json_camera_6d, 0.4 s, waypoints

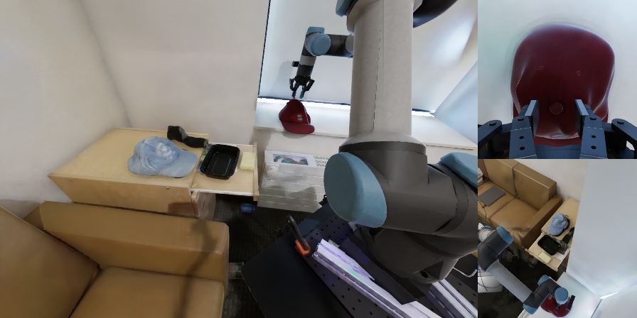R 335 -364 938, -5 76 65, 99 -2 10, 36. Camera 500, 5 -77 -64
{"arm": {"position": [0.335, -0.364, 0.938], "rotation": [-0.090, -0.647, 0.757, 0.995, -0.021, 0.101], "gripper": 0.036}}

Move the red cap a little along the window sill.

{"arm": {"position": [0.334, -0.348, 0.949], "rotation": [-0.093, -0.640, 0.763, 0.994, -0.021, 0.104], "gripper": 0.036}}
